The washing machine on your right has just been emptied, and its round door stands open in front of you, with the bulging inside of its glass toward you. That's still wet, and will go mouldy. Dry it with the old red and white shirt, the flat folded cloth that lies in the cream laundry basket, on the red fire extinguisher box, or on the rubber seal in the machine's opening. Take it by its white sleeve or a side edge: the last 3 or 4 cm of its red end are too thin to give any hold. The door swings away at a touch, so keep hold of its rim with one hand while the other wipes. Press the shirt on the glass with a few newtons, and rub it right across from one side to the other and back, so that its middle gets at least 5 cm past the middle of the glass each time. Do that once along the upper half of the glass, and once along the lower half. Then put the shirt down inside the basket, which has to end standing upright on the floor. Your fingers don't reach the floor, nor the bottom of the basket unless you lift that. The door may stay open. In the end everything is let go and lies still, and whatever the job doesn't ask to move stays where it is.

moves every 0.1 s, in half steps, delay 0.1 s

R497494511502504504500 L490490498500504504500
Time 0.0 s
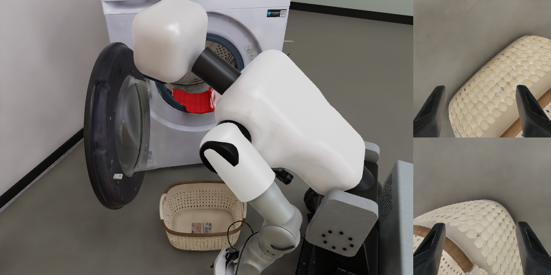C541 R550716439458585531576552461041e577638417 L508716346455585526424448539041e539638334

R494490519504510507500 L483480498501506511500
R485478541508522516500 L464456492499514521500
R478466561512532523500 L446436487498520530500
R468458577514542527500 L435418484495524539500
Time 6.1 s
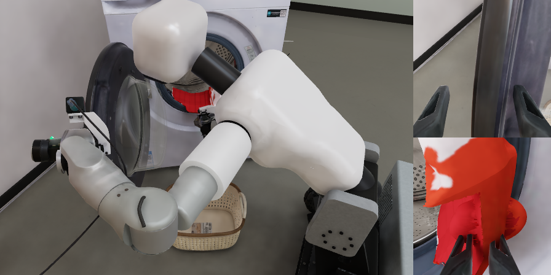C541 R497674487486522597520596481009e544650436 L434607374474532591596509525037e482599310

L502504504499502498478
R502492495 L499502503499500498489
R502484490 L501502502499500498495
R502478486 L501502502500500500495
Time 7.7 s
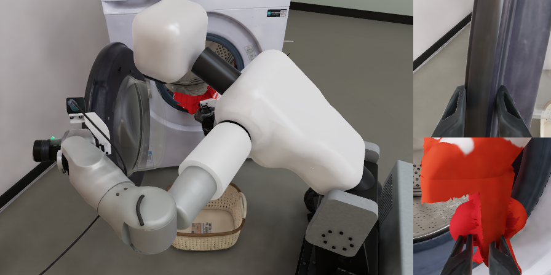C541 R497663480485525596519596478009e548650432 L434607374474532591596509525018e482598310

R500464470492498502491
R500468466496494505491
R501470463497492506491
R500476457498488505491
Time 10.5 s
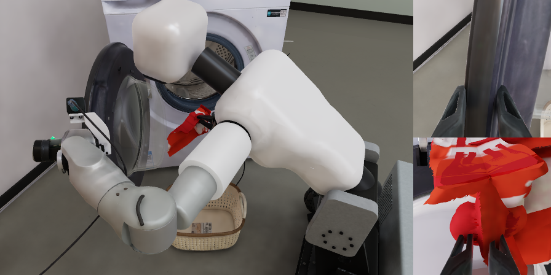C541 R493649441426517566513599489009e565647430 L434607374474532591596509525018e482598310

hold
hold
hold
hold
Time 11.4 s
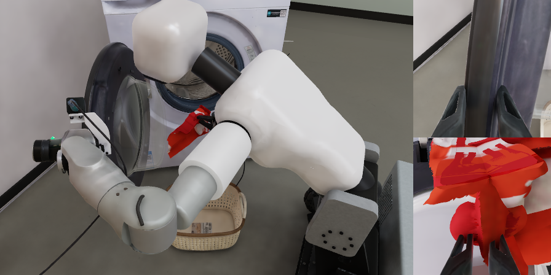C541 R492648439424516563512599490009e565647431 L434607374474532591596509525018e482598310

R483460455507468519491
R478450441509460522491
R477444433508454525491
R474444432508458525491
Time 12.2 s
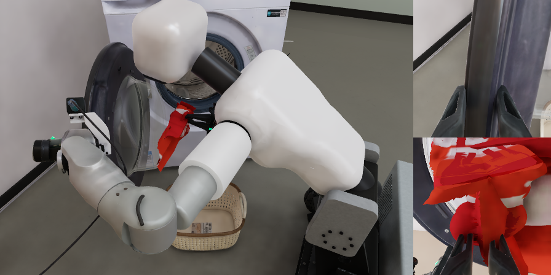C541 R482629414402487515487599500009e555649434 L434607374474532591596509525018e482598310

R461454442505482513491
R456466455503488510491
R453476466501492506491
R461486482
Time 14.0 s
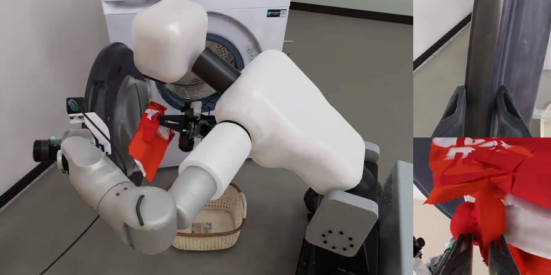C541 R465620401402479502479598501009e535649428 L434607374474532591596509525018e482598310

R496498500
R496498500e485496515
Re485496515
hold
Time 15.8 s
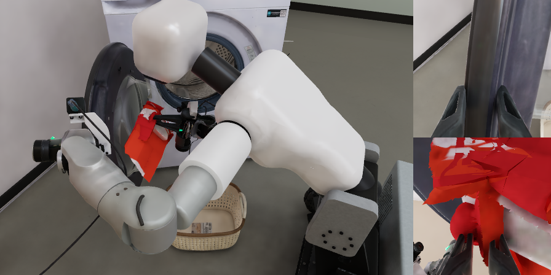C541 R463620401402479502479598501009e531648430 L434607374474532591596509525018e482598310

hold
hold
hold
hold
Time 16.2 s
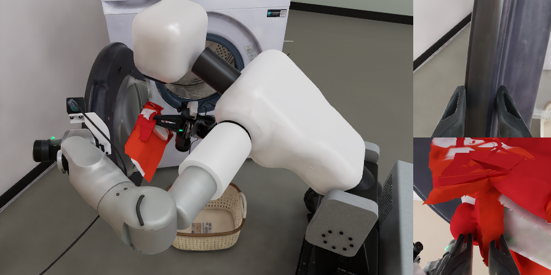C541 R463620401402479502479598501009e531648430 L434607374474532591596509525018e482598310

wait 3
R498500501
R496500500
R494500501
R494498501
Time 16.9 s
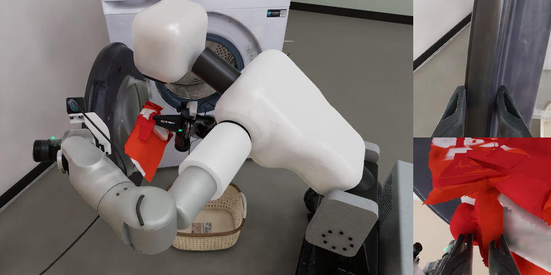C541 R463620401402479502479598501009e530648430 L434607374474532591596509525018e482598310

R496498500
Re490496507
Re492496506
hold
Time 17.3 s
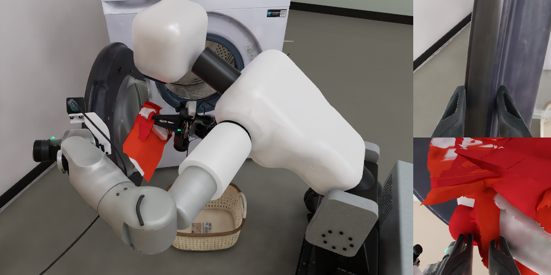C541 R462620401402479502479598500009e529648431 L434607374474532591596509525018e482598310

hold
hold
hold
R498500501
R496500500
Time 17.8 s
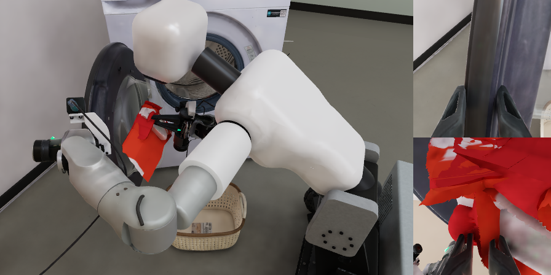C541 R462620401402479502479598501009e529648431 L434607374474532591596509525018e482598310

R496500500
R496500500
R496498500
Re490496507
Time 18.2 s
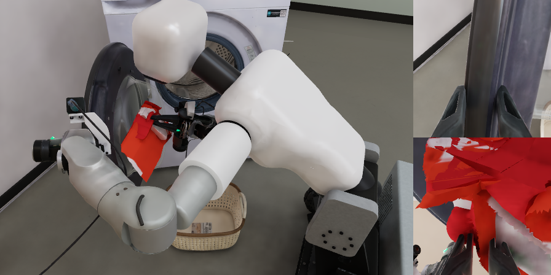C541 R461620401402479502479598501009e529647431 L434607374474532591596509525018e482598310

Re491496509
hold
hold
hold
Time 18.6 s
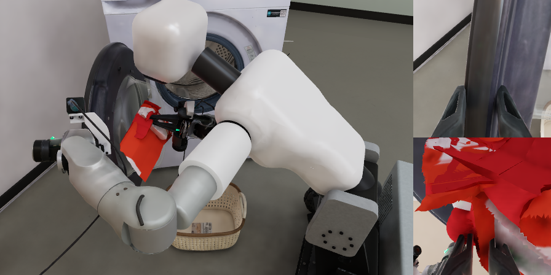C541 R461620401402479502479598500009e528647432 L434607374473532591596509525018e482598310

R496502502
R494502501
R492500502
R492500502
R495500503
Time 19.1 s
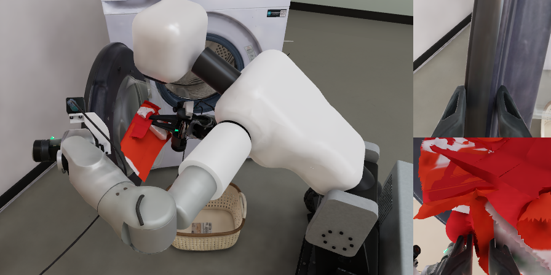C541 R460620401402479501479598501009e527647432 L434607374473532591596509525018e482598310

R496500505e493496508 L503502501
R496500505e493496508 L503502501
R497500504 L504502500
R497502504 L505502502
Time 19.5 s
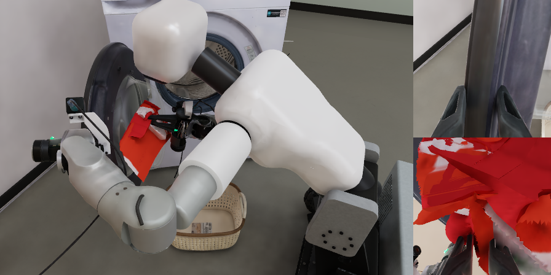C541 R460620401402479501479598500009e526646432 L434607374473532591596509525018e482598310

R498502505 L505502502
R498502505 L505502502
R497502504 L504502503
R497502504 L503502501
R498502505 L503502501
R498502505 L505502502
R498502505 L505502502
R498502505 L505502502
R500500513 L504502503
R503500523 L504502503
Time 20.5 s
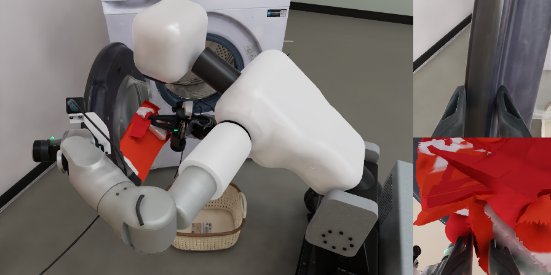C541 R460620401402479501479598500009e526646433 L434607374473532591596509525018e482598310

R503500537 L503502501
R504500543 L503502501
R505502545 L503502501
R505502545 L503502501
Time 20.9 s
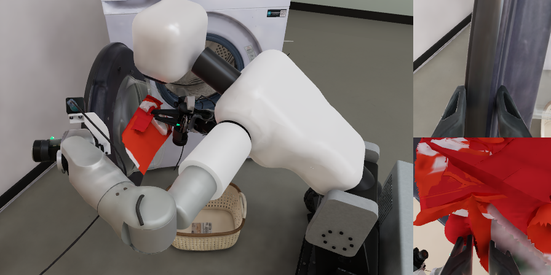C541 R461619407402478500478598500009e528646437 L434607374473532591596509525018e482598310

R504504538 L503502501
R504504534 L503502501
R500504522 L503502501
R499504512 L503502501
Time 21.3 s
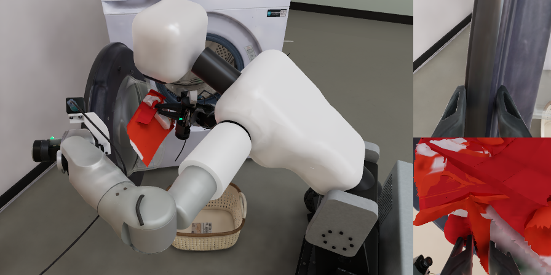C541 R463618412402478500478598500009e531646442 L434607374473532591596509525018e482598310

R499504507 L503502501
R499504507 L503502501
R499504507 L503502501
R499504507 L503502501
R499504507 L503502501
R499504507 L503502501
R498504505 L503502501
R498504505 L503502501
R498504505 L503502501
R498504505 L503502501
R498504505 L503502501
R501504515 L503502501
R503504528 L503502501
R507504544 L503502501
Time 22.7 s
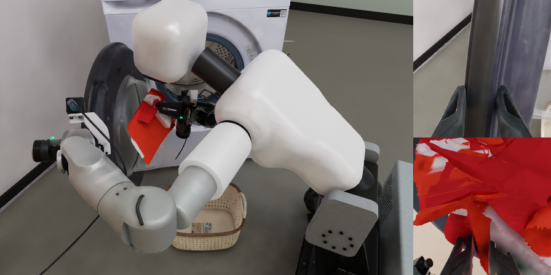C541 R463618414402478500478598500009e532646443 L434607374473532591596509525018e482598310

R509504556 L503502501
R509506561 L503502501
R509508561 L503502501
R510508562501506497491 L503502501
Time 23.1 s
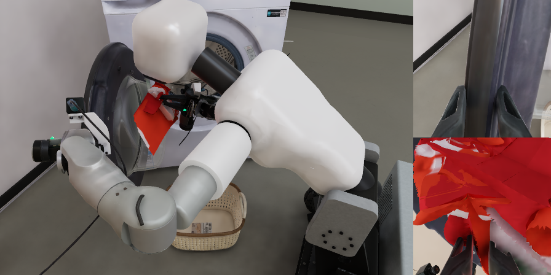C541 R465618424403478500478597499009e537644450 L434607374473532591596509525018e482598310

R511510560 L503502501
R510512558503504496491 L503502501
R510512558 L503502501
R509514556 L503502501
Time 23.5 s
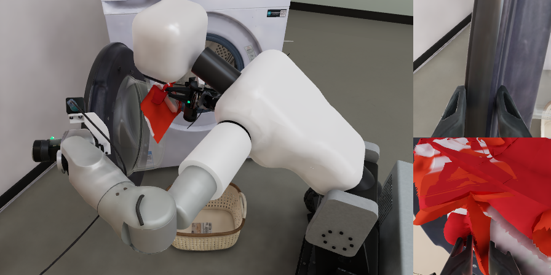C541 R468619435403477500477597499009e544641458 L434607374473532591596509525018e482598310

R509514552 L503502501
R506512537 L503502501
R504510525e517496502 L503502501
R503506510e509502495 L503502501
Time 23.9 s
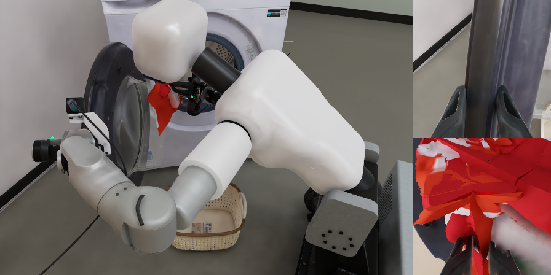C541 R469620444402478501478598500009e549637462 L434607374473532591596509525018e482598310

R501504502 L503502501
L503502501
L503502501
L503502501
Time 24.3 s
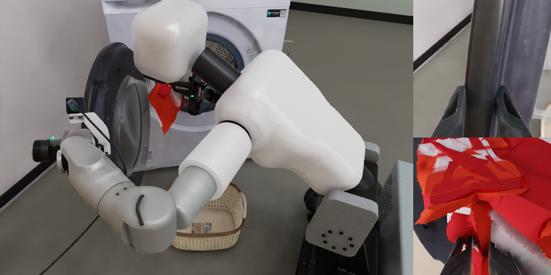C541 R469620445402479502479598500009e550638462 L434607374473532591596509525018e482598310

L503502501
L503502501
L503502501
L503502501
L503502501
L503502501
L503502501
L503502501
R501504502 L503502501
R500506504 L503502501
R500508504 L503502501
R499508507 L503502501
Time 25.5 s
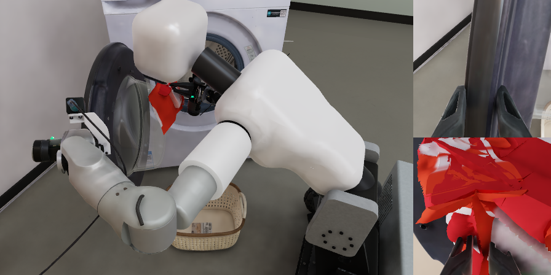C541 R469621445402479502479598500009e550638462 L434607374473532591596509525018e482598310

R499508507 L503502501
R499510507 L503502501
R500506504 L503502501
R501504502 L503502501
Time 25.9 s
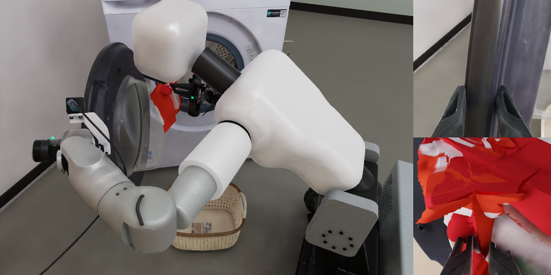C541 R469623446402478502478598500009e551637462 L434607374473532591596509525018e482598310

R501502502 L503502501
L503502501
L503502501
L503502501
L503502501
L503502501
L503502501
L503502501
L503502501
L503502501
L503502501
L503502501
L503502501
R498500501 L503502501
R494500501 L503502501
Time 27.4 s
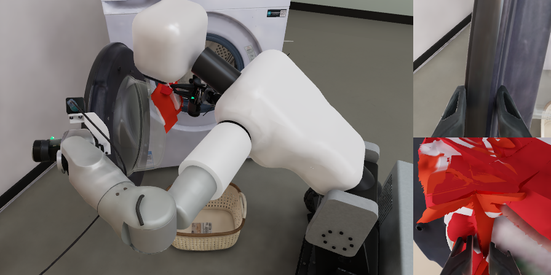C541 R469623446402479502479598501009e551637462 L434607374473532591596509525018e482598310

R493498499
R493498499 L503502501
R496500497 L503502501
L503502501
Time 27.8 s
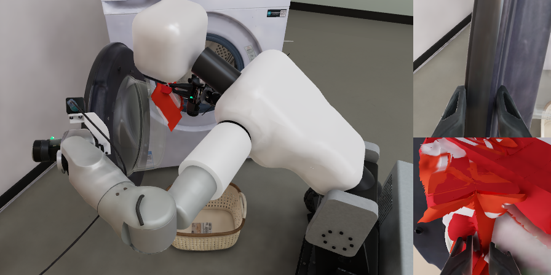C541 R468623447402479502479598501009e550637462 L434607374473532591596509525018e482598310

L503502501
L503502501
L503502501
hold
L503502501
L503502501
L503502501
L503502501
L503502501
L503502501
L503502501
R501498493 L503502501
R503494489
R503492485 L503502501
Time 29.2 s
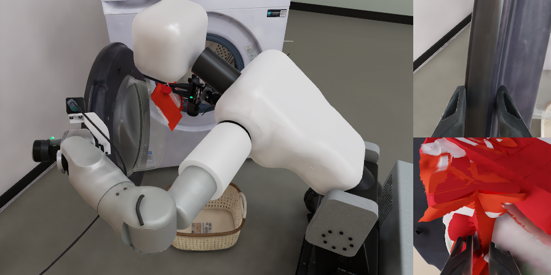C541 R468623447402479503479598501009e550638462 L434607374473532591596509525018e482598310

R502492483 L503502501
R501492479
R499492476 L503502501
R498492474 L503502501
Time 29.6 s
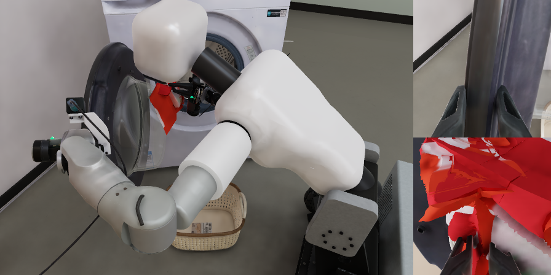C541 R469621445402479504479598502009e549638461 L434607374473532591596509525018e482598310

R497494472498494501491 L503502501
R497496477498492501491 L503502501
R498500483499492498491
R500504487499494498491 L503502501
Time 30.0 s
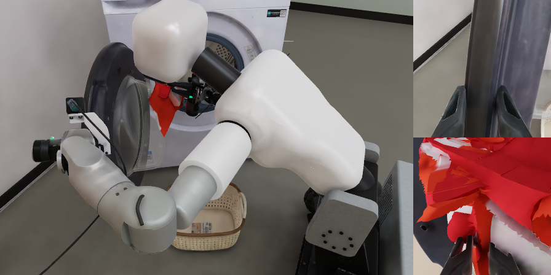C541 R468620443403478504478598502009e548639460 L434607374473532591596509525018e482598310

R501506488 L503502501
R500504491 L503502501
R500504491 L503502501
R500506491 L503502501
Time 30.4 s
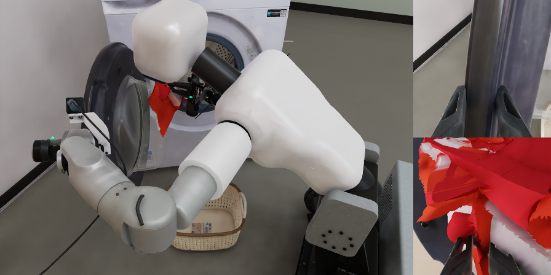C541 R468620442403478504478597501009e548639460 L434607374473532591596509525018e482598310

R500506491 L503502501
R500504491 L503502501
R500504491 L503502501
R500506491 L503502501
R501506493 L503502501
R501506493 L503502501
R499506494 L503502501
R498504492 L503502501
R498504492 L503502501
R501506493 L503502501
R501504493 L503502501
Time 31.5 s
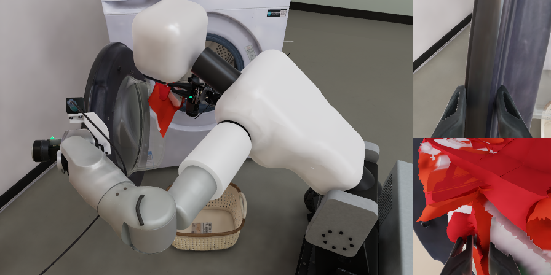C541 R468620442403478503478597501009e547639460 L434607374473532591596509525018e482598310

R501504493 L503502501
R499506494 L503502501
R499506494 L503502501
R499506494 L503502501
R499504494 L503502501
R499504485 L503502501
R496502475 L503502501
R493502456499494498491 L503502501
R489502445498494496491 L503502501
R487504439500494496491 L503502501
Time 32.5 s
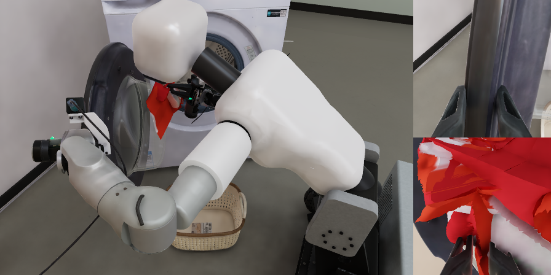C541 R468619439403477504477597501009e546641458 L434607374473532591596509525018e482598310

R500500500500500500491 L503502501
R500500500500500500491 L504502503
R496500488 L503502501
L503502501
